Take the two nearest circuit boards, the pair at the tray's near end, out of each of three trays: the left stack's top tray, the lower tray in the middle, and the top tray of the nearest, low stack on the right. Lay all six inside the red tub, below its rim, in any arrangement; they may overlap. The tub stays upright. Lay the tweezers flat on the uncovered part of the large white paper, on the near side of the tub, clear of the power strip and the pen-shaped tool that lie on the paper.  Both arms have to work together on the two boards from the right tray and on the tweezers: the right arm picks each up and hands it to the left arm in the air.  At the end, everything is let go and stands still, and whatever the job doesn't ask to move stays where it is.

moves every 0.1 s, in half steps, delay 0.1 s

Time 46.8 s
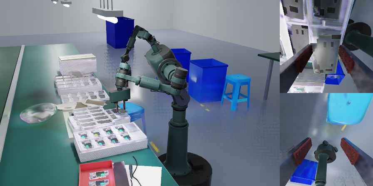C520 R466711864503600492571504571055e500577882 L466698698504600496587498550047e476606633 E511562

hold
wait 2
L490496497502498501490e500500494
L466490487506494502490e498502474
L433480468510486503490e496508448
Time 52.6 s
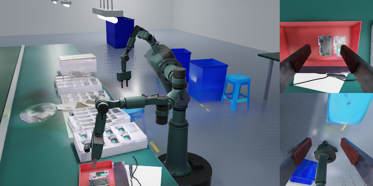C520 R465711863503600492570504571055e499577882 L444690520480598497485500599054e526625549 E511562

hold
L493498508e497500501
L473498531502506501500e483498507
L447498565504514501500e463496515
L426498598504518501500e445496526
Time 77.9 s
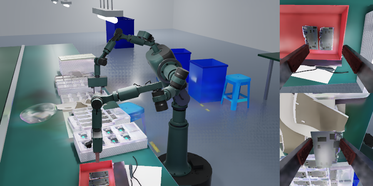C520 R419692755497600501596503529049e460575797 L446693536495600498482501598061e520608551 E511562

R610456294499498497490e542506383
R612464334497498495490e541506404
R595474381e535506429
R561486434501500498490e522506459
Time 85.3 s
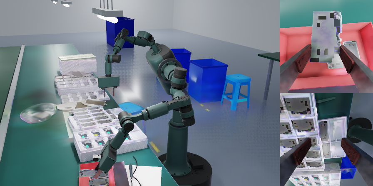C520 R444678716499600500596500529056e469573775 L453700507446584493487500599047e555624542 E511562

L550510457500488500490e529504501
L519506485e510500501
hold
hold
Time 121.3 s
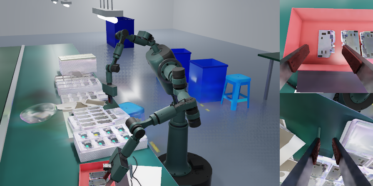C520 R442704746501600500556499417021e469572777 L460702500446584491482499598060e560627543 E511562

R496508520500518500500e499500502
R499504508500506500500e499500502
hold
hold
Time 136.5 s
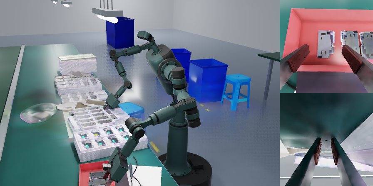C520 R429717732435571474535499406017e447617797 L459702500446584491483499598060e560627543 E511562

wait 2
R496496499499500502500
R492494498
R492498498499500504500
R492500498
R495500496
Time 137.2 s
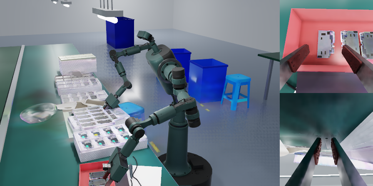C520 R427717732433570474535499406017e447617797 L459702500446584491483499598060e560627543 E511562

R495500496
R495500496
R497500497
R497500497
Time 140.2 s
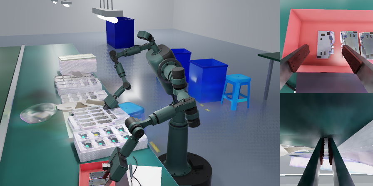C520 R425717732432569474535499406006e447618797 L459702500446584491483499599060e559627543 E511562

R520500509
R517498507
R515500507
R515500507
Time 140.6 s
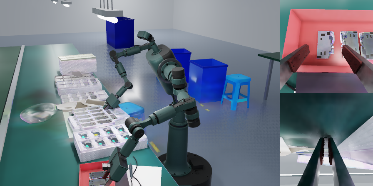C520 R429717733432569474535499406006e447618797 L459702500446584491483499599060e559627543 E511562

R515500507501500498495
R513500506
R511500506
R509500505501500498495
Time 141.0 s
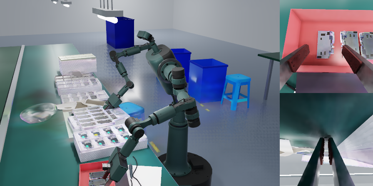C520 R432717735433570474535499406006e447618797 L459702500446584491483499599060e559627543 E511562

R508500502
R508500502
R508500502
R507500504
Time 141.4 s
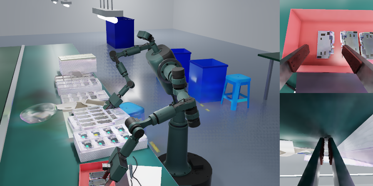C520 R434717735433570475535499406006e447618798 L459702500446584491483499599060e559627543 E511562

R505500504
R506500502501500498495
R506500502
R504500501
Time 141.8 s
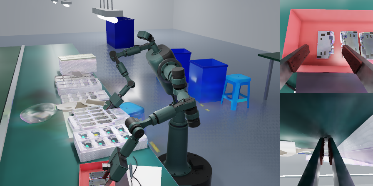C520 R435717736434571475535499406006e447618798 L459702500446584491483499599060e559627543 E511562

R504500501
R504500501
R504500501
R504500501
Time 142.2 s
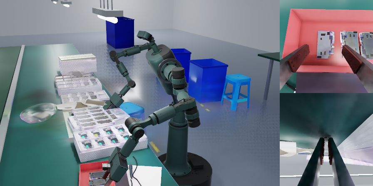C520 R436717736434571475535499406006e447618798 L459702500446584491483499599060e559627543 E511562

R506500502
R504500501
R504500501
R504500501501500498495
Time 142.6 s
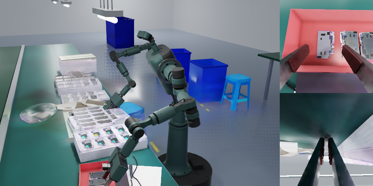C520 R437717737434571475535499406006e447619798 L459702500446584491483499599060e559627543 E511562

R503502503
R503500503e498508508
hold
hold
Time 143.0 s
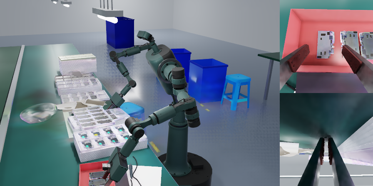C520 R437717738434571475535499406006e447619798 L459702500446584491483499599060e559627543 E511562

hold
hold
R501500498500500500515
R501500498500500500515
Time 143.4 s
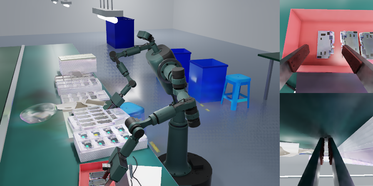C520 R438717738434571475535499406014e447619798 L459702500446584491483499599060e559627543 E511562

R500502500500500500506
hold
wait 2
R502488501
R504476501
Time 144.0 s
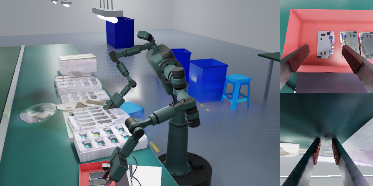C520 R438716738435572475535499406020e447619799 L459702500446584491483499599060e559627543 E511562

R504476501
R504478501
R504476501
R506474502
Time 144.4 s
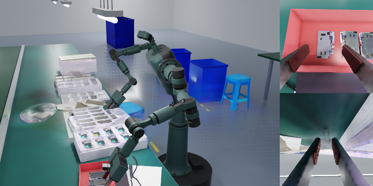C520 R439711738435572475535499406020e447615799 L459702500446584491483499599060e559627543 E511562

R504480501
R502492501
hold
hold
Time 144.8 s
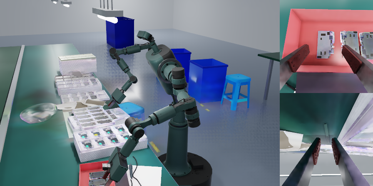C520 R440708738435571475535499406020e446613800 L459702500446584491483499599060e559627543 E511562

hold
R497502501e499500502
R490504505506500500500e499498502
R480504510513502498500e499496502
R474504515518504497500e499494504
R470508520520506496500e499496502
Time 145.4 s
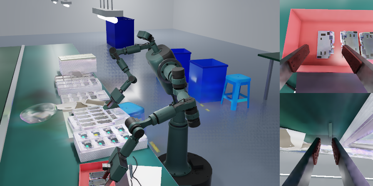C520 R436709741435574483534508406020e446612800 L459702500446584491483499599060e559627543 E511562

R469510524521506492500e499494504
R471508524525506489500e498492506
R476506524524506485500e498492506
R484506522522506478500e498490508
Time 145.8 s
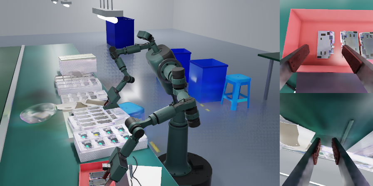C520 R430711746441581500532523408020e446611801 L459702500446584491483499599060e559627543 E511562

R493506517519504475500e498490506
R501504511516504471500e498492506
R508500502510502468500e498492508
R515498492505500466500e498492508
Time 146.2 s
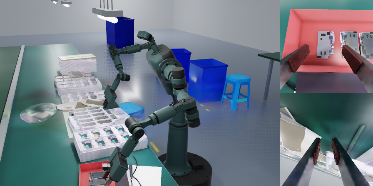C520 R430712749461591511536527411020e446609802 L459702500446584491483499599060e559627543 E511562

R519494485500500466500e498494506
R524490478496500467500e498494506
R524486472491498470500e498494506
R523484467490498474500e498494506
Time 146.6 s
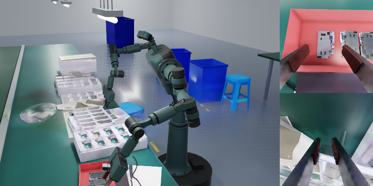C520 R435710744485598508543514411020e446607804 L459702500446584491483499599060e559627543 E511562

R519484468488498477500e499496504
R517484472489496482500e499496504
R511486478492498487500e499498502
R506492487496500492500e499500502
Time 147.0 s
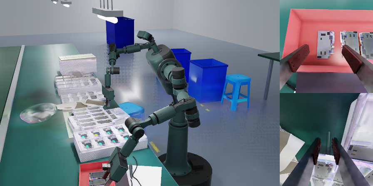C520 R438706738499600501547501412020e446606805 L459702500446584491483499599060e559627543 E511562

R501498496e500500500
hold
hold
hold
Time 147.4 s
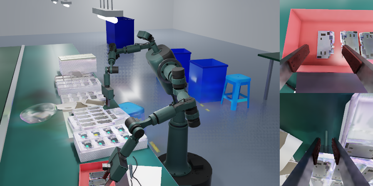C520 R438706738500600500546500411020e445608805 L459702500446584491483499599060e559627543 E511562

hold
R501522498500502500500e499512497
R501560498500508500500e497536491
R503566499500510500500e497540489
R503532499e499518496
R502506501
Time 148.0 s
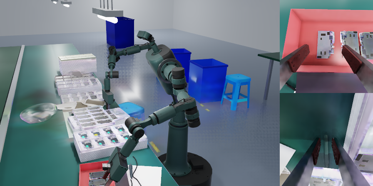C520 R439716738500600501542501409020e445612803 L459702500446584491483499599060e559627543 E511562

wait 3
R499504497
R499506497
R498506499
R498504499e505478485
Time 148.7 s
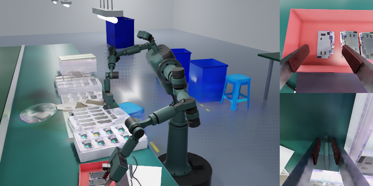C520 R438717738500600500541500409020e445612803 L459702500446584491483499599060e559627543 E511562

R498504499e506472481
R496504499
R498504499
R501504498
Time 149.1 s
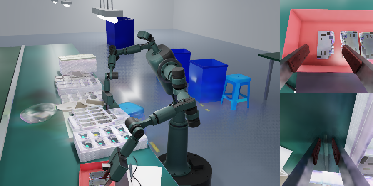C520 R438717737500600500541500409020e446609800 L459702500446584491483499599060e559627543 E511562

R501504498
R500504500e503488490
R500506500e504486489
R498504499
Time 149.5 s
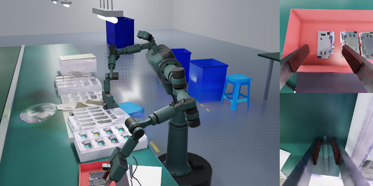C520 R438719737500600500541500409020e446609799 L459702500446584491483499599060e559627543 E511562

R500504500
R500504500
hold
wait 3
R500502500500500500480
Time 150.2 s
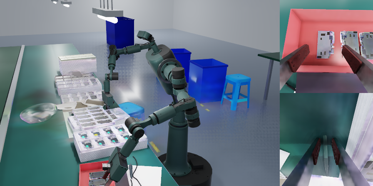C520 R438719737500600500541500409020e446609799 L459702500446584491483499599060e559627543 E511562

R500502500500500500480
R501504503500500500494
R500500500500500500495
R500500500500500500495
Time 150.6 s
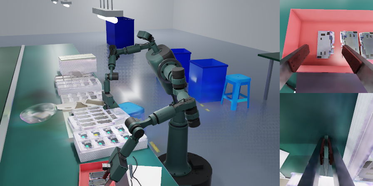C520 R438719737500600500541500409006e446608799 L459702500446584491483499599060e559627543 E511562

R502500501500500500495
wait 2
R510496503
R521492507
R525492508
R525492508
R524490510
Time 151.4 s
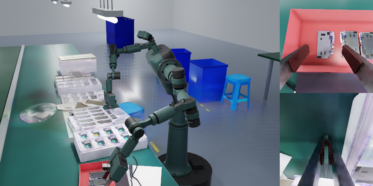C520 R443717738500600500541500409006e447606800 L459702500446584491483499599060e559627543 E511562

R517492507
R517496506
R523498507
R526498510
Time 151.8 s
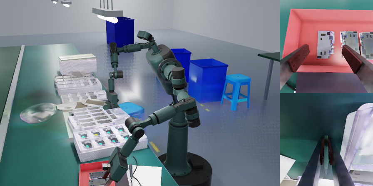C520 R448716740500600500541500409006e447603801 L459702500446584491483499599060e559627543 E511562

R526498510
R525498508
R515498505
R515498507
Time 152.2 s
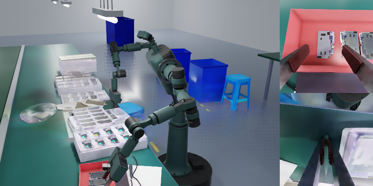C520 R453716742500600500542500409006e447601801 L459702500446584491483499599060e559627543 E511562

R523498507
R527496509
R524496510
R525498508
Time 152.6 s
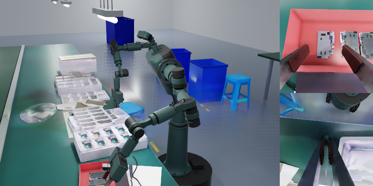C520 R458715743500600500541500409006e448599801 L459702500446584491483499599060e559627543 E511562

R515498505
R506488502
R506476502
R506472502
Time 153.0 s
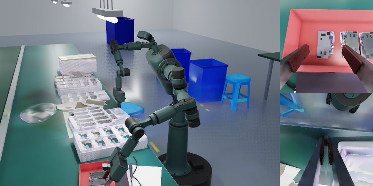C520 R460713744500600500542500409006e448597802 L459702500446584491483499599060e559627543 E511562

R504474501
R504474501
R504480501
R502480501
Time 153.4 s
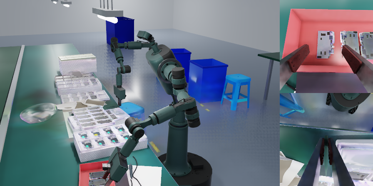C520 R461708745500600500541500409006e449593803 L459702500446584491483499599060e559627543 E511562

R499474502
R500472500
R500472500
R500472500
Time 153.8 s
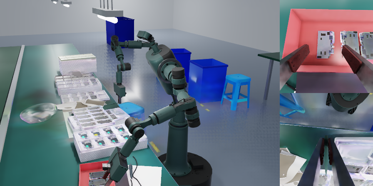C520 R461702745500600500541500409006e450590805 L459702500446584491483499599060e559627543 E511562

R500480500
R500492500
hold
hold
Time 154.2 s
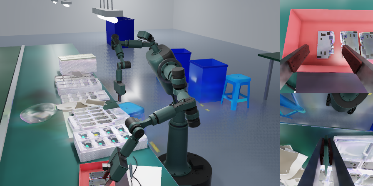C520 R461699745499600500541500409006e450588805 L459702500446584491483499599060e559627543 E511562

hold
R500500500500498500495e499502502
R497500497500494500495e498502499
R492498493500490500495e500500494
R489498490502486501495e501500492
R485496487501482503495e502500488
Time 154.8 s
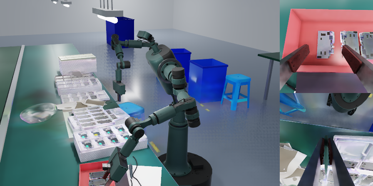C520 R459699744499600500548501412006e450588805 L459702500446584491483499599060e559627543 E511562

R482494484501478503495e502498488
R478492483501474503495e502500486
R478492478501472503495e503500484
R478490476501468503495e502500480
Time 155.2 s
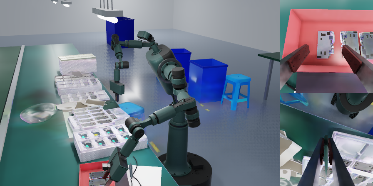C520 R455697740497600501564503424006e451588802 L459702500446584491483499599060e559627543 E511562

R479488474502466501495e505500478
R479488474504466501495e504500476
R479488472502464501495e505500477
R480486470502462501495e505500478
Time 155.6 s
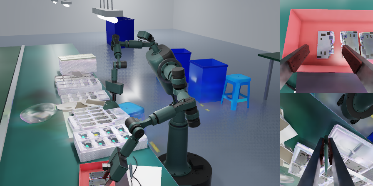C520 R450695734496600502583504445006e452587797 L459702500446584491483499599060e559627543 E511562

R483484469502462501495e505502477
R487484469503462499495e505500477
R486484470503462499495e507500477
R488484471501464498495e507500479
